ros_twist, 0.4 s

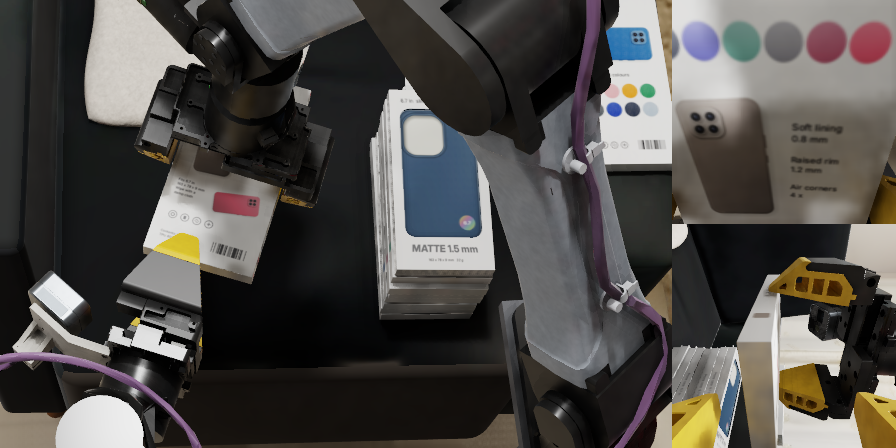R -259 388 222, 37 93 -1, -1 1 100, 67. L -217 472 215, -8 0 -100, 93 -35 -7, 88. Camera -276 10 1229, 13 37 -92, 99 -9 10

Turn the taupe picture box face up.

right_twist: {linear: {x: 0.001, y: -0.001, z: 0.000}, angular: {x: 0.00, y: 0.00, z: -0.01}}
right_gripper: {position: 0.049}
left_twist: {linear: {x: -0.015, y: -0.033, z: 0.001}, angular: {x: -0.01, y: 0.00, z: 0.00}}
left_gripper: {position: 0.077}
